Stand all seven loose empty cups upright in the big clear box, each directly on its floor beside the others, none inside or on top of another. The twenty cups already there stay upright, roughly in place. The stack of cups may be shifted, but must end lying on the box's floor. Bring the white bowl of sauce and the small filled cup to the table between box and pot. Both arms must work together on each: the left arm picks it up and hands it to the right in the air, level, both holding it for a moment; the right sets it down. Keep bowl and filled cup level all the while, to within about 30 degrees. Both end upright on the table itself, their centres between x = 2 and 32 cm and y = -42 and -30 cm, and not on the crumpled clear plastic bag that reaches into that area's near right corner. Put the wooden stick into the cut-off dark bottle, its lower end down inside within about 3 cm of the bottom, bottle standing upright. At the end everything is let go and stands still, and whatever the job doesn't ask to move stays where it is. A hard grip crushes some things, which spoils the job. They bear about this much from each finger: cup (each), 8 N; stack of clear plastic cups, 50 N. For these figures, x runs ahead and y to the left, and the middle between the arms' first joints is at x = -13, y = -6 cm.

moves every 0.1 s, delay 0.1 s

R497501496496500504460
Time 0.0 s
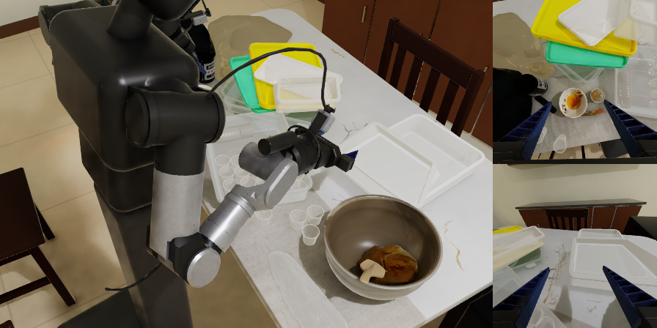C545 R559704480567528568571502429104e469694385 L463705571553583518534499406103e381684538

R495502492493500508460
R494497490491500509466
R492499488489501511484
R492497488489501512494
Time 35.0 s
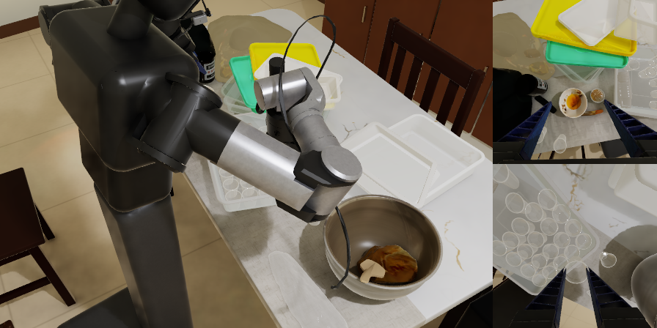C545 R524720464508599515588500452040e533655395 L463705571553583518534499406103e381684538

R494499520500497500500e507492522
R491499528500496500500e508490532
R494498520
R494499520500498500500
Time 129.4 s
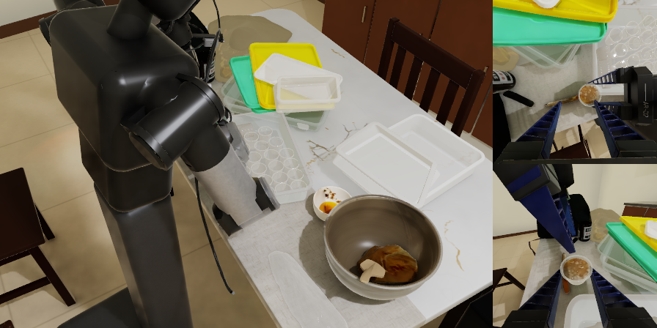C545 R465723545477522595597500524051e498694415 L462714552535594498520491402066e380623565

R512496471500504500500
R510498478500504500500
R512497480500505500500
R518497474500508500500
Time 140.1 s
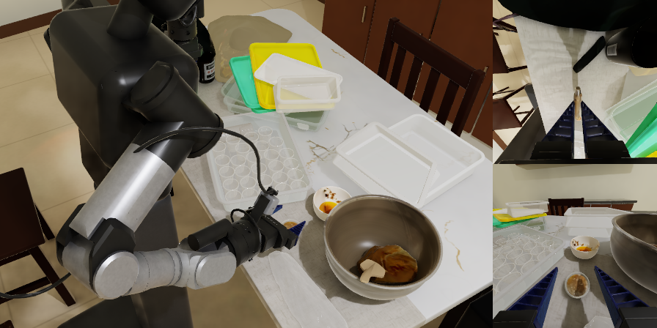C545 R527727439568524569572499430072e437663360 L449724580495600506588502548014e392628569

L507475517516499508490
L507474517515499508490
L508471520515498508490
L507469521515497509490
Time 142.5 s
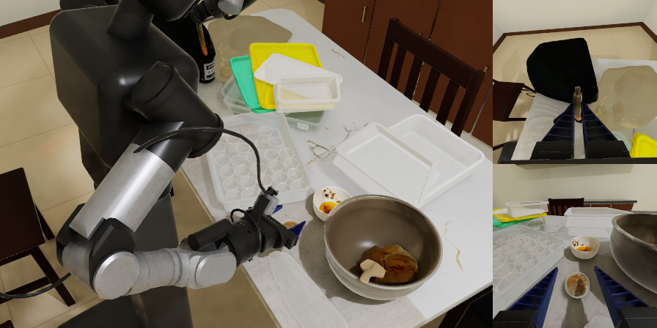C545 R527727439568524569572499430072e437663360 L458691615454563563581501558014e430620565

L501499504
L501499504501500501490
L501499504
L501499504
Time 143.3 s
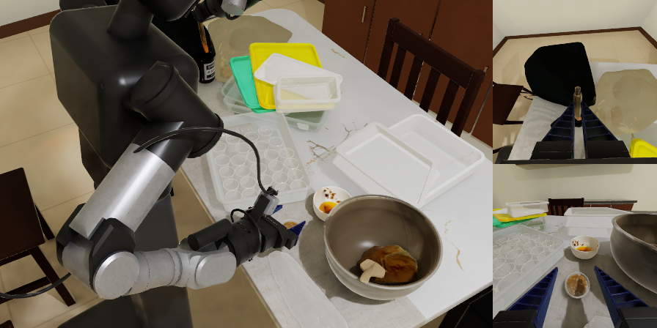C545 R527727439568524569572499430072e437663360 L459690618453560565581501558014e433621564

L500499504
L500500503501500500490
L500500503
hold
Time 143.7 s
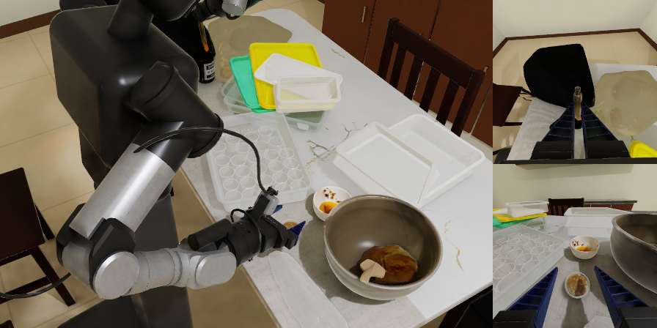C545 R527727439568524569572499430072e437663360 L459690619453559566581501558014e433621564

hold
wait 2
L501525502501500501490e509516498
L501573502e519545494
L495585498e517552492
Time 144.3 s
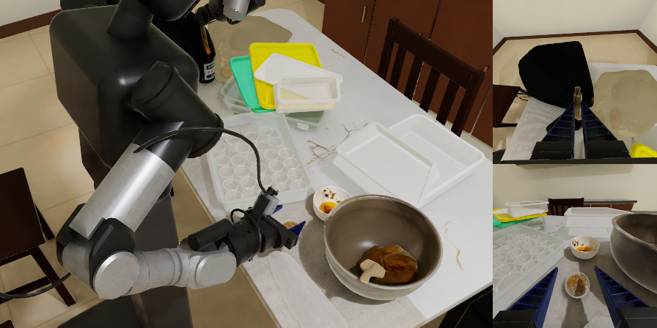C545 R527727439568524569572499430072e437663360 L460699620453558567582499558014e435625563

L492544498e506527496
L497507501
hold
hold
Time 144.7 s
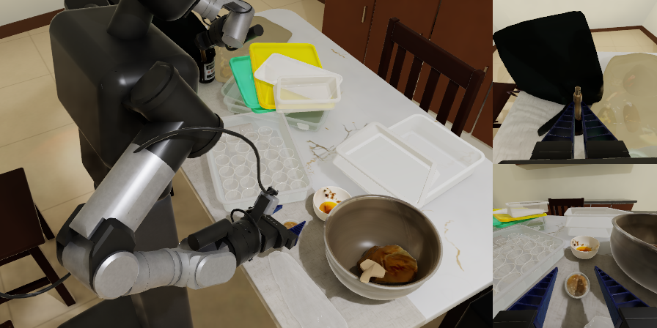C545 R527727439568524569572499430072e437663360 L458715619452558566581501558014e439636562

hold
L501499501500499499523
L500499501500499499523
L500500500500500500518
hold
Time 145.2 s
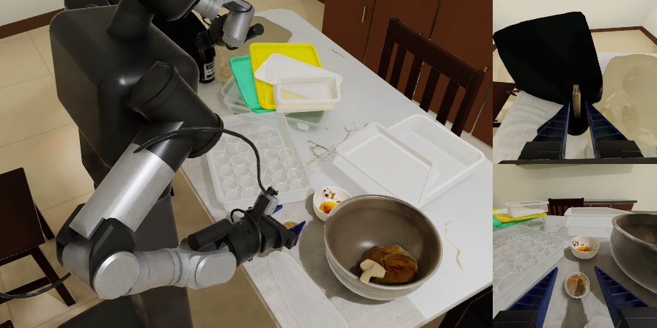C545 R527727439568524569572499430072e437663360 L458715620452558566581500559034e439636562

hold
hold
hold
L504492495
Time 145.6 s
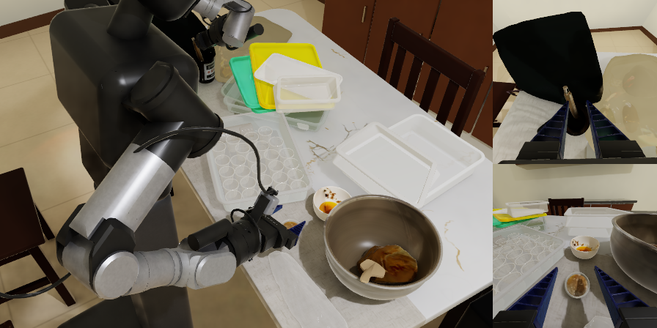C545 R527727439568524569572499430072e437663360 L458715620452558566581500559036e439636562

L507483489
L511473485
L512468484
L512471487
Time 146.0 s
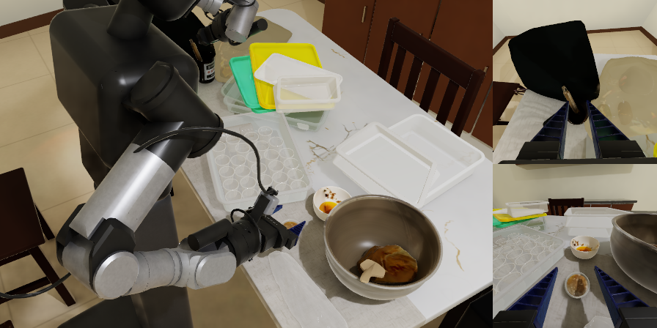C545 R527727439568524569572499430072e437663360 L461707615452557566581501559036e440632562

L509476489
L504487494
L501496499
hold
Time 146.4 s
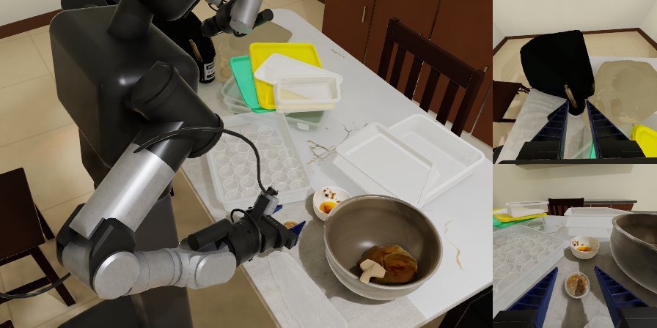C545 R527727439568524569572499430072e437663360 L465699611452558566581501558036e441627561

hold
hold
hold
hold
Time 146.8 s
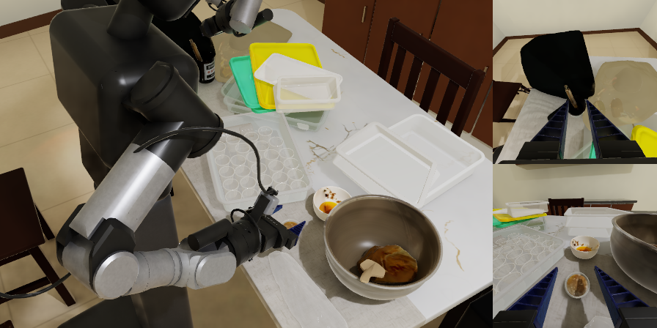C545 R527727439568524569572499430072e437663360 L465699611452558566581500558036e440627561

hold
hold
hold
hold
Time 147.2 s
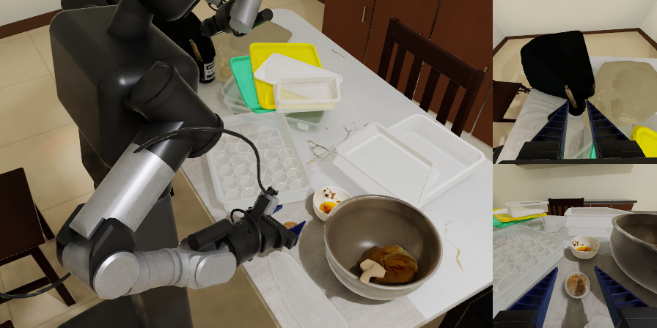C545 R527727439568524569572499430072e437663360 L465699611452558566581500558036e440627561

hold
hold
hold
hold
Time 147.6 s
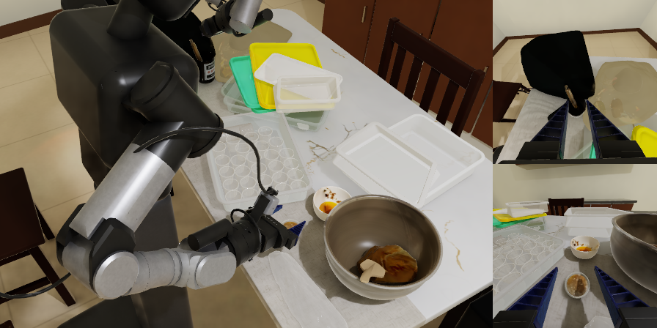C545 R527727439568524569572499430072e437663360 L464699611452558566581501558036e440627561

done
